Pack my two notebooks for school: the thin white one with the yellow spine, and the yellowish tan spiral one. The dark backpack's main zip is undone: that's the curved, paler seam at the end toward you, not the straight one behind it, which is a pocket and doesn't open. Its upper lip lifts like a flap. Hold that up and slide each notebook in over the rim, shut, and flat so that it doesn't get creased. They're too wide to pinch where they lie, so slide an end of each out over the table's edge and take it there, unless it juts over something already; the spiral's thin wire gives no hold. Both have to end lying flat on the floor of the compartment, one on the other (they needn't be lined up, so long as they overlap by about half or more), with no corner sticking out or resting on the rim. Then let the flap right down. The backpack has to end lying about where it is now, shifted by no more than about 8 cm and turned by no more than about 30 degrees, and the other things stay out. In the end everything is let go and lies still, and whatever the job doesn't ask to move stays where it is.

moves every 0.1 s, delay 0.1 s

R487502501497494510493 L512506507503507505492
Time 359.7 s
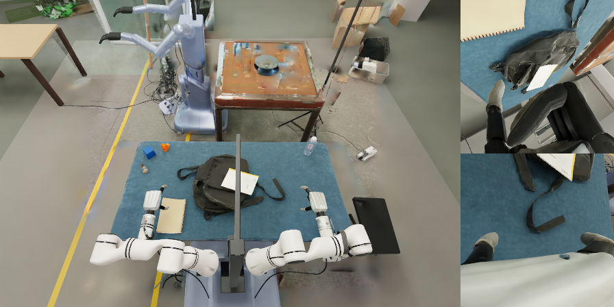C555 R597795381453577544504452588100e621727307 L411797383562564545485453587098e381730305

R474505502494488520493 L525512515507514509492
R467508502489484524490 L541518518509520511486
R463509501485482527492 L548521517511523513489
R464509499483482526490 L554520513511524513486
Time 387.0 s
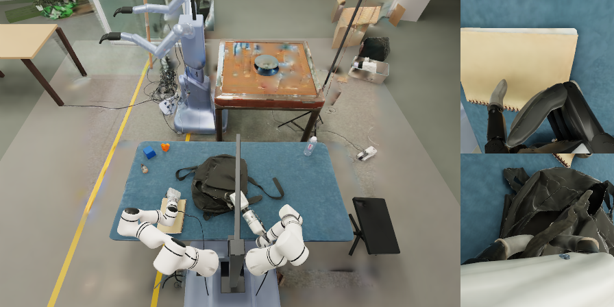C555 R495822389438576519464451579019e575768347 L411842390500597476502524597091e393740333

R505462518486501503490 L496500468
R505461520485501503490 L496499468
R505461522485501503490 L496499471
R505461524485501503490 L496500473
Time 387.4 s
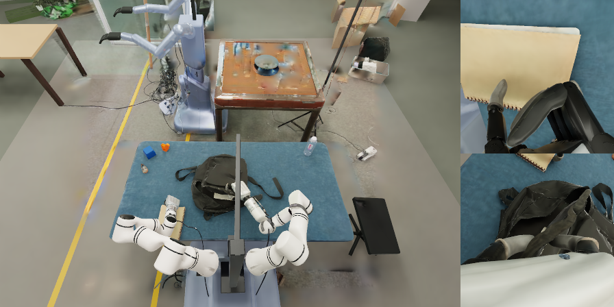C555 R496808395434576502466469589019e582748356 L410842377500597476502524597091e389741326

R505463525485501502490 L497499482
R505464527486500502490 L497499488
R505471523489500502490 L498492496
R505477520492501501490 L498486499
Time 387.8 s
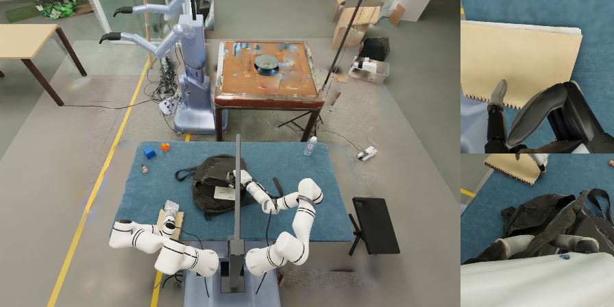C555 R497794404432571485467488594018e586725358 L410841370500597476502524597091e387741322

R504487512496501500490 L498478503
R502493507 L498473505
R501498503 L497479504504492494496
R501498503 L497487503507483486500
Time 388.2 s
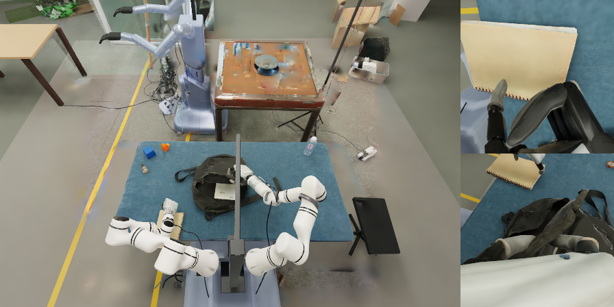C555 R498790407431570481467493594018e587717357 L410833371506597478498522598091e385735320

R502499503 L496489500509479481495
R502499502 L497486501511478479495
R501498502 L497485499510478478492
R501499502 L499485498510479476494
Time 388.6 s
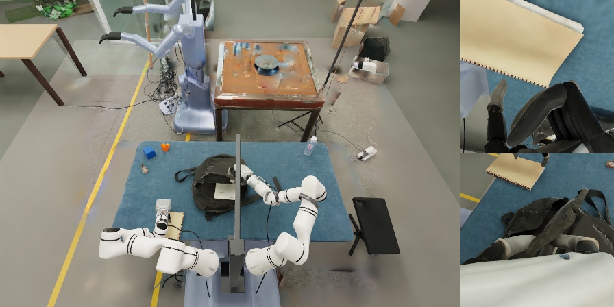C555 R498790408431570481467493594018e587717357 L410828371542591500471513595085e382733306

L500484496510480475492
L500485494509481475494
L501485492507482475492
L501486490507482474494
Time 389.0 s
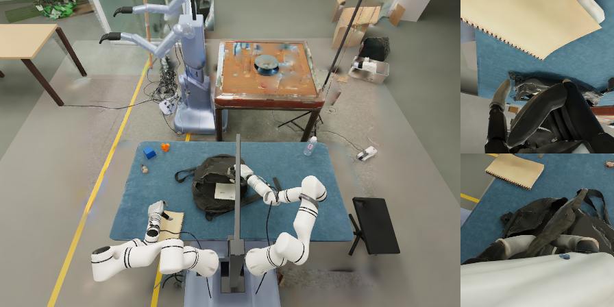C555 R498790408431570481467493594017e587717357 L411822370567570525451516586075e382732290

L501488487506482473491
L502491483504483472494
L502494480502484472492
L502497478501483471494
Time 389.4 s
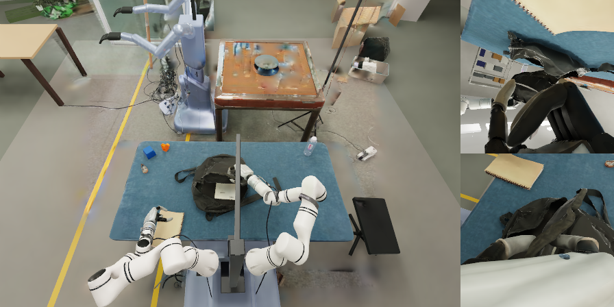C555 R498790408431570482468493594017e587717357 L413817364580531552440537571060e389733269

L502500476500483471491
L501502474499483471494
L499506472496482471495
L499510470495482471500
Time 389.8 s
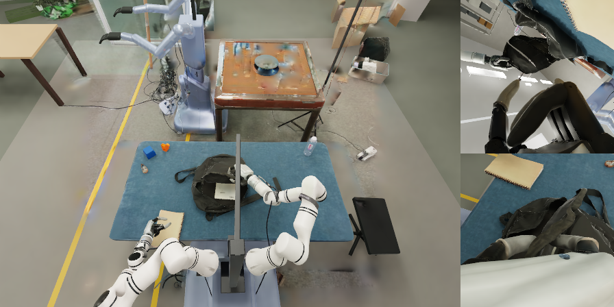C555 R498790408431570482468493594017e587717357 L413818353569499572445564554050e398735255

L498514468493482472500
L498517466492481472500
L497521464490481473500
L497524463489481473500
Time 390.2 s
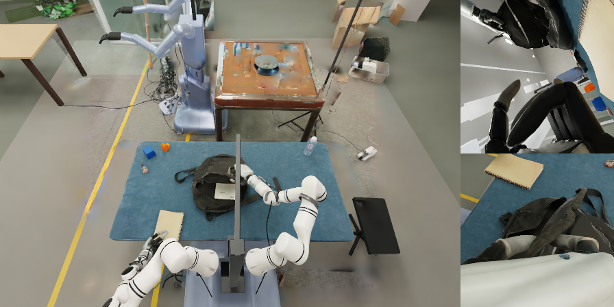C555 R498790408431570482468493594017e587717357 L411825339542485590465588531048e401735251

L497526461487481475500
L496528459486480476500
L496526462487483481500
L497523467488486484500
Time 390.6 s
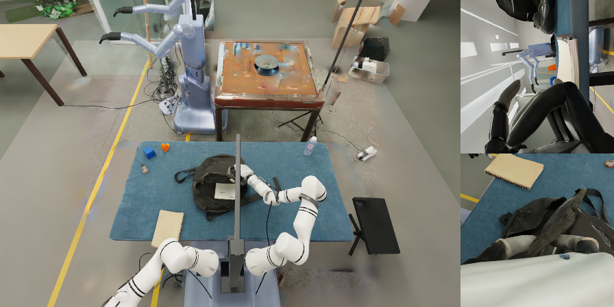C555 R498790408431570482468493594017e587717357 L409835324513493599490599509048e400735252

L500525488494493491500
L501529505
L502517511
L502505504
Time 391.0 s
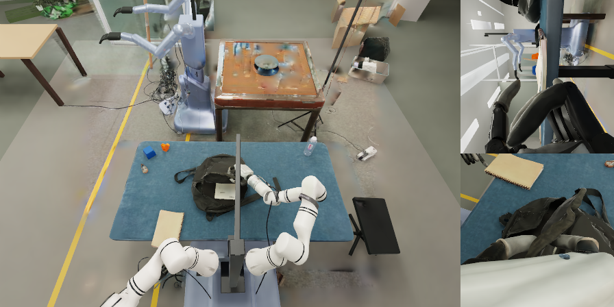C555 R498790408431570482468493594017e587717357 L409845320503500600500600500048e399740255

hold
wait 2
L494502512500504500500
L488503523500507500500
L492501530500506501500
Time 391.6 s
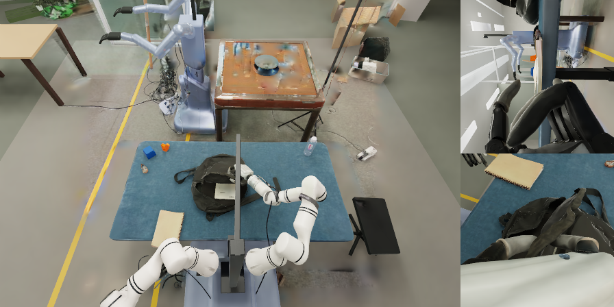C555 R498790408431570482468493594017e587717357 L407847325507500600501600500048e396743260

L500500528
L502499520
L500499511
L499500504500500500460
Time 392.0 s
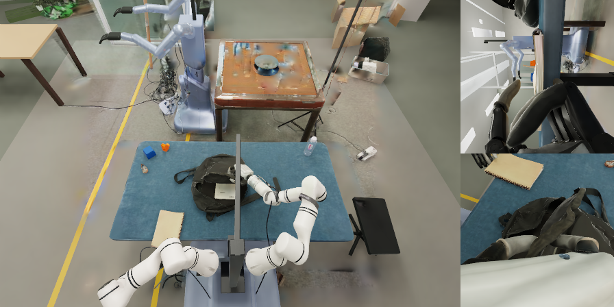C555 R498790408431570482468493594016e587717357 L407847333510500600500600500048e392743266

L499500502500500500460
L499500501500500500488
hold
hold
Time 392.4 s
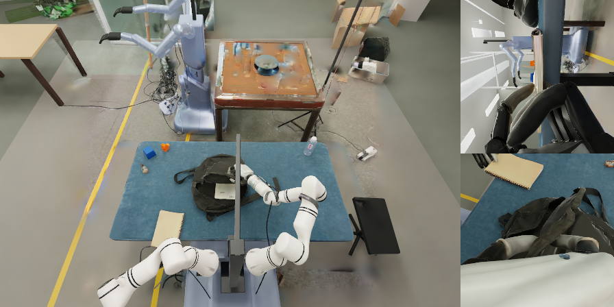C555 R498790408431570482468493594016e587717357 L407847334510500600500600500007e391742266

hold
L500491500
L500482500
L499475501502500501499
L497472504503500501499
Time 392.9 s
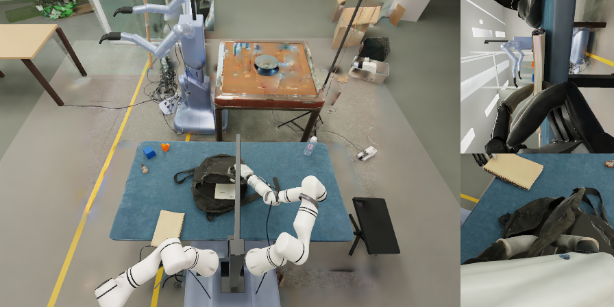C555 R498790408431570482468493594016e587717357 L408841334510499599501600501007e391738266

L498470505503500500499
L498469505503500500499
L499482502
L499494500
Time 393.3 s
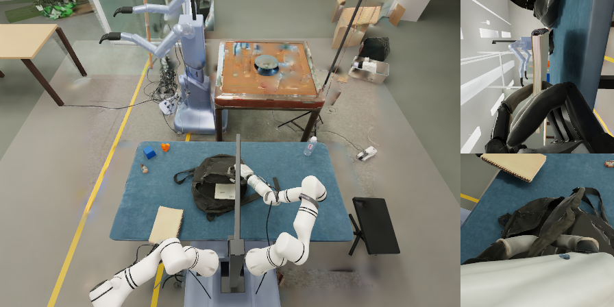C555 R498790408431570482468493594016e587717357 L407831336510495599501600505006e391731264

hold
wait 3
L504492510501507500499
L510485520502514500499
L516478529502521499499
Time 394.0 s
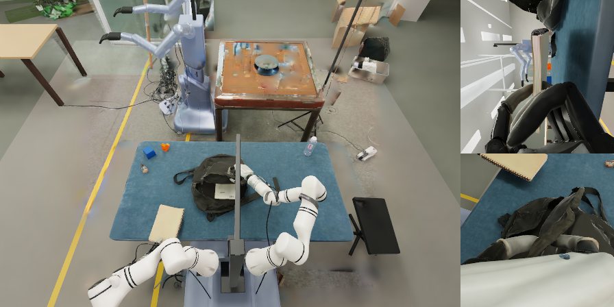C555 R498790408431570482468493594016e587717357 L408828338516494599501600505006e389729267

L519476531502525499499
L521475534502527500499
L522477533502526500499
L525480531502526500499
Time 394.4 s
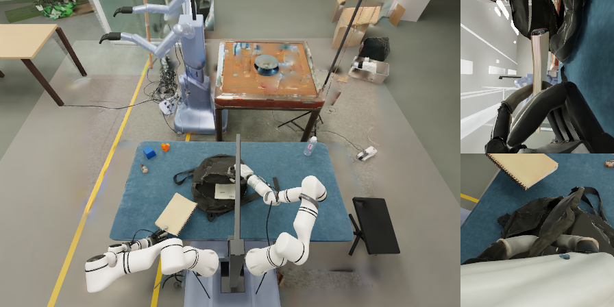C555 R498790408431570482468493594016e587717357 L417817353552491585505600508006e382723288

L528484530501525500499
L533489529500523500499
L535492528500522500499
L537495526500522499499
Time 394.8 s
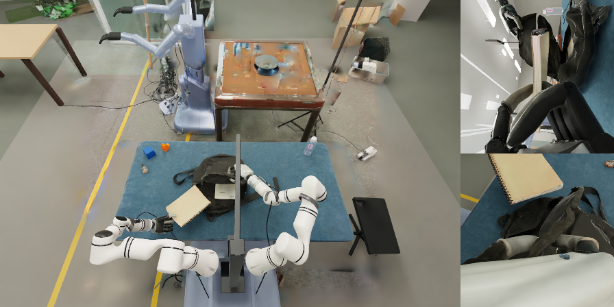C555 R498790408431570482468493594016e587717357 L429812366577491563507600506006e383723308

L539496526500522499499
L525498514500513500499
L510500503500504500499
L500502498
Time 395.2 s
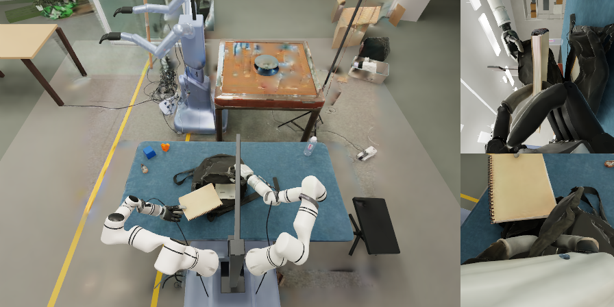C555 R498790408431570482468493594016e587717357 L439811372587490548509600505006e386726322

hold
hold
hold
R500499502 L518504505497496503499
R500499503 L536507510495492507499
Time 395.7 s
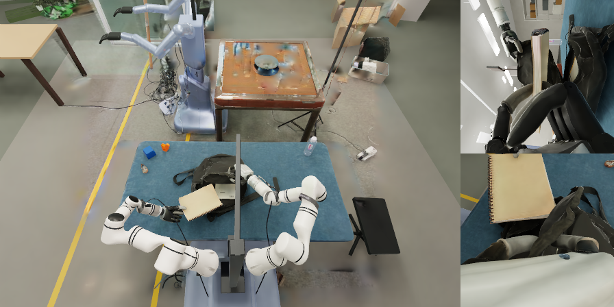C555 R498790408431570481468493594015e587717357 L441813373585494552506600502006e387724324

R500498505 L544505511496493508499
R501497506 L541507513497493509499
R501497506 L539507515497492508499
R501497506 L538506518497491507499
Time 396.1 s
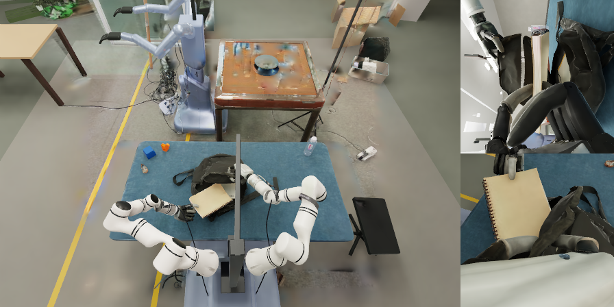C555 R498790409431570481467494594015e587717357 L457815377578506562497600494006e394716333

R501497505 L533505525498488506499
R501498503 L532504529498485504499
R501498502 L530505530498484503499
R501498502 L529506530498485503499
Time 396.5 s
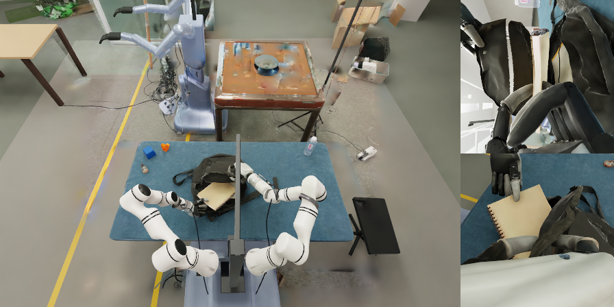C555 R499790410431570481467493594015e587716356 L472818390559515580492599487006e413709349

R501498502 L526506531497485503499
R500499502 L525505533497484503499
L524505534497484503499
L523506533496484503499
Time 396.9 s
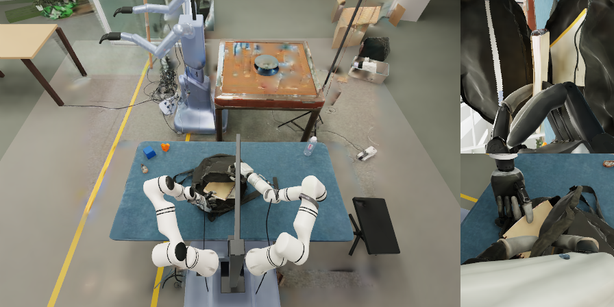C555 R499789411431570481468493594015e587716356 L481820404535522591493597479006e436708357

L520508530494486503499
L519509525493488502499
L515513519491490502499
L512516515489492503499
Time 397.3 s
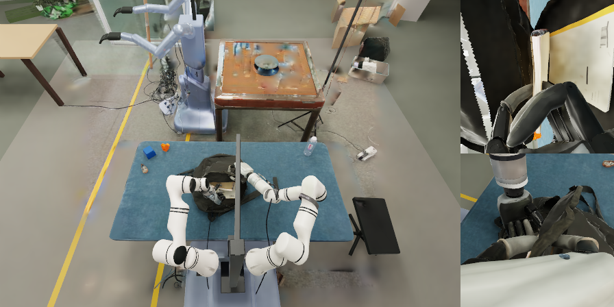C555 R499789411431570482468493594015e587716356 L488824415515533593496594467006e454711359

L506511506493496502528
L502505498497500501528
L500502497499501500515
L500500501500500500505
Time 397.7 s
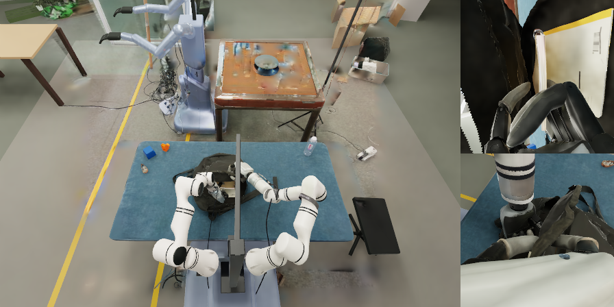C555 R499789411431570482468493594014e587716356 L490827417511539591495592461022e459716359

hold
hold
hold
L499497493
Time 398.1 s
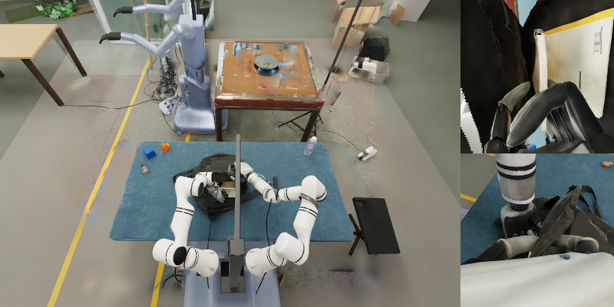C555 R499789411431570482468493594014e587716356 L489827417511539591496592461022e459715359

L498494486
L499488483
L500484484502501499500
L497481481506508498500
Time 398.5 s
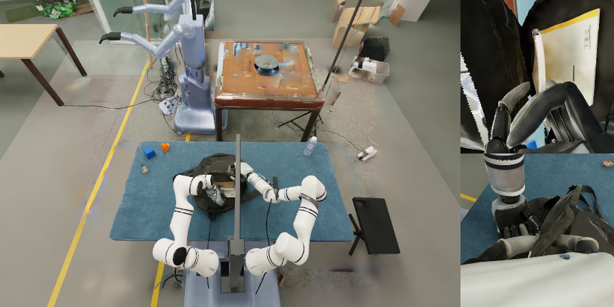C555 R499789411431570482468493594014e587716357 L488824409511539591495592461022e456709358

L493480479509513498500
L485481478510514497500
L483481478511516496500
L468482475512517495500
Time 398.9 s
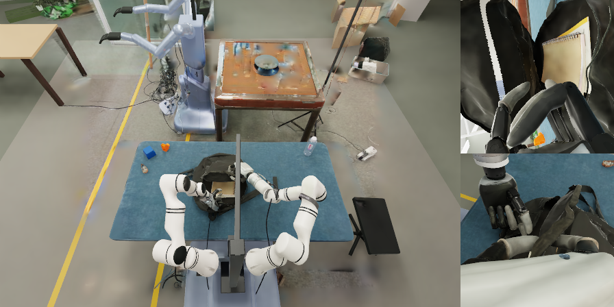C555 R499789411431570482468493594014e587716357 L484817399535526590491597476022e438703354

L457484471513519493500
L447490470510518494500
L445493469507517495500
L445496466505517496500
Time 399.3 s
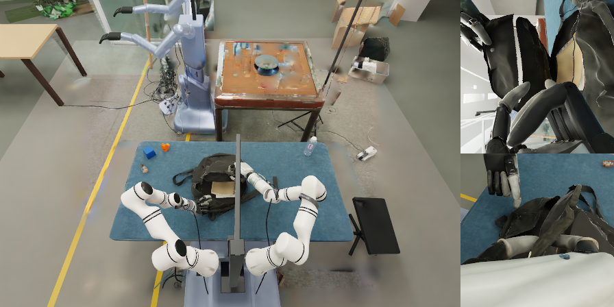C555 R499789411431570482468493594014e587716357 L466812385564508577495600494022e406708342

L444498466503517496500
L466500481501508498500
L488500495
L502498500
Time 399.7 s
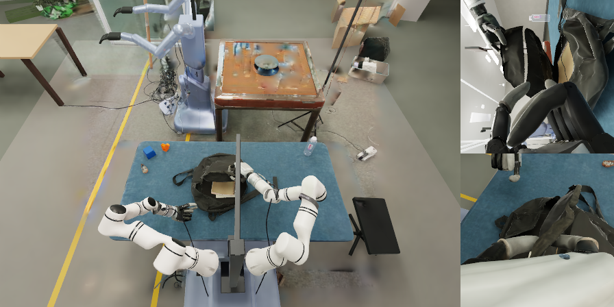C555 R499789411431570482468493594014e587716357 L452812377574504567497600498022e389714326

hold
hold
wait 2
R501512490507500499491 L491497498500500500516
R502525480513500498491 L482495496500500500516
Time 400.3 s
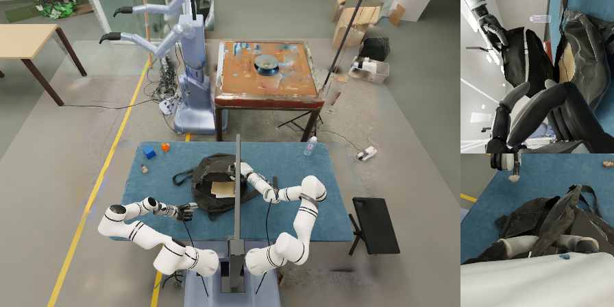C555 R499790411432571484467490594014e587719357 L452811376574503567497600498025e389713325

R502538472515500498491 L476494496499500500523
R502542472518500498491 L477494496499500500518
R502546474518500498491 L478494495500499500523
R502548476518500497491 L478494495500499500518
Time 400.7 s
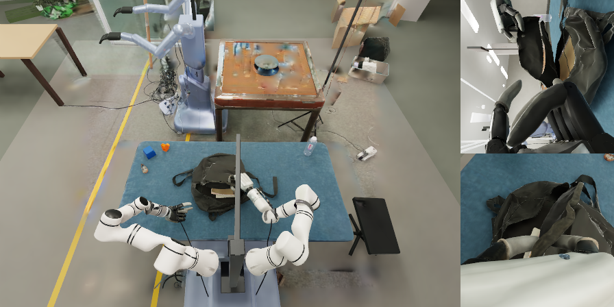C555 R499806400435576504466465587014e585746354 L442809374575504566497600498055e387713320

R502546480517500497491 L487496497500499500509
R502544483516500497491 L496498500
R501532489511500497491
R501521493507500498491
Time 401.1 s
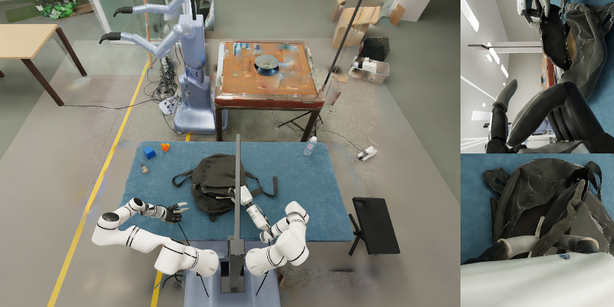C555 R500821394437575520465450579014e580766347 L438808374574504567497600498061e386712318

R501514496506500499491
R501514496505500498491
R501510497502499498540
R500507498500499499540
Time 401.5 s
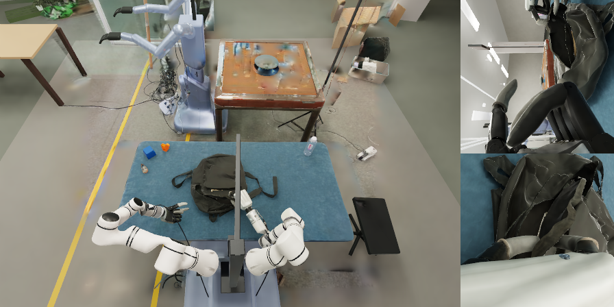C555 R500826392438574526464444574018e576773342 L438808374574504567497600498061e386712318

R501504499500500499540
R502501500500501500529
R502500501500501500517
R502500501500500500507
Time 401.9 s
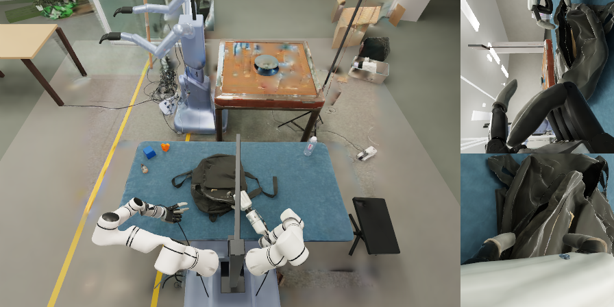C555 R500827392439575526463444574063e575774342 L438808374574504567497600498061e386712318

hold
R502500501
hold
R505501490
R509502478
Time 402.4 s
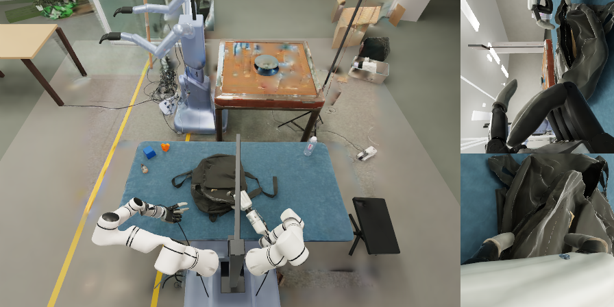C555 R500827391439575526463444574063e576773341 L438808374574504567497600498061e386712318

R509494476
R509485479
R510474484
R510468487e523485503
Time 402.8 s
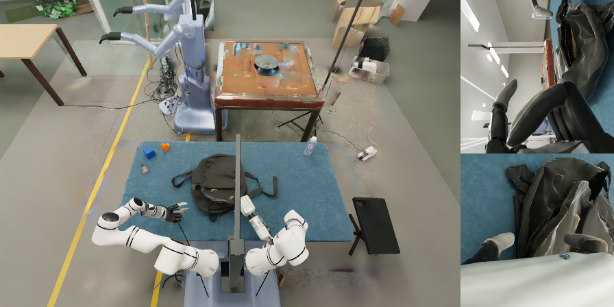C555 R505822382439575526463444574064e582772340 L438808374574504567497600498061e386712318

R518469485e527484499
R526473481
R530475479
R529474479
